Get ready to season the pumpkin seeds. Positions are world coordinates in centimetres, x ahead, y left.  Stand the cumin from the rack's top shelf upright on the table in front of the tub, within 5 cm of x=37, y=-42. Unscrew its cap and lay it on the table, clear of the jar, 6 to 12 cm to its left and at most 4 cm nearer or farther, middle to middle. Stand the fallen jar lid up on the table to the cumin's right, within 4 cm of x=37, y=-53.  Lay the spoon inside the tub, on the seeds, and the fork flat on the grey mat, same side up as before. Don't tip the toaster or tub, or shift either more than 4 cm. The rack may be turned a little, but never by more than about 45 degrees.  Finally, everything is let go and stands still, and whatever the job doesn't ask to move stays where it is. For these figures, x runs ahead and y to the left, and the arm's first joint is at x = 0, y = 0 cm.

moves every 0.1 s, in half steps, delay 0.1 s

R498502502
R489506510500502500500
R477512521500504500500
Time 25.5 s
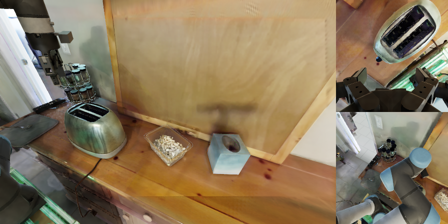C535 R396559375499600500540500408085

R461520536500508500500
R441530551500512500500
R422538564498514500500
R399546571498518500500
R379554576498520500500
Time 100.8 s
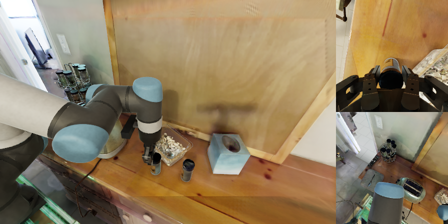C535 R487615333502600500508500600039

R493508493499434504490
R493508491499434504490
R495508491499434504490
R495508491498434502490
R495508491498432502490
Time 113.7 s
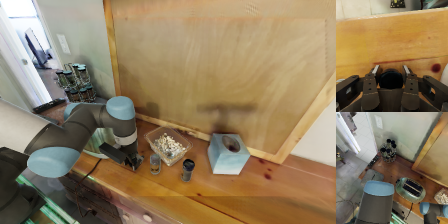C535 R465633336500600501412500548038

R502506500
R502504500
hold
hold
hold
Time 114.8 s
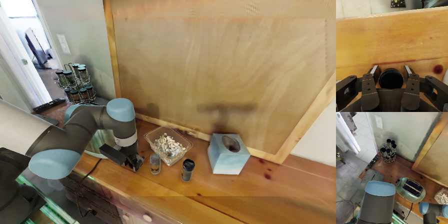C535 R465634336500600500412500548051

R500498498500500500527
R500498500500500500513
R500498500500500500506
hold
hold
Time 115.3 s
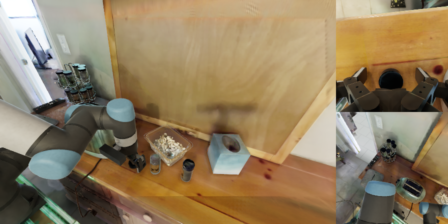C535 R465634336500600500412500548085

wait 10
R504484499
R510442499
R512386500
R508334499
R498310500
R490328499
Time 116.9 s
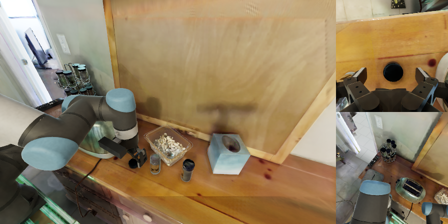C535 R466626336500600500412500548085

R488374500
R490422499
R494458499
R496480499
R498492500
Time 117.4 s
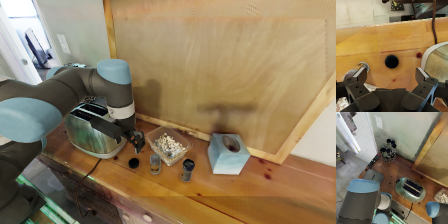C535 R465605336500600500412500548085

hold
hold
hold
hold
hold
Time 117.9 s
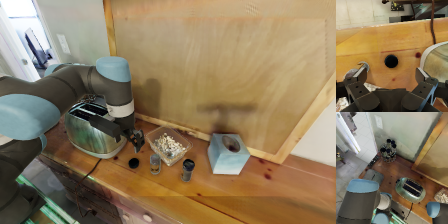C535 R465603336500600500412500548085

hold
hold
hold
hold
hold
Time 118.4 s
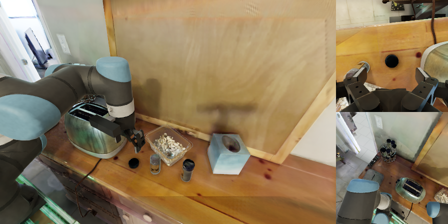C535 R465604336500600500412500548085

hold
hold
hold
hold
hold
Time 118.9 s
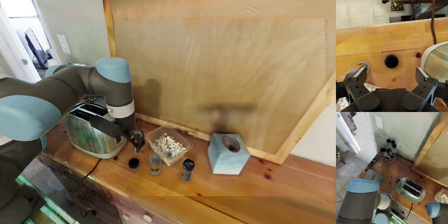C535 R465604336500600500412500548085

done
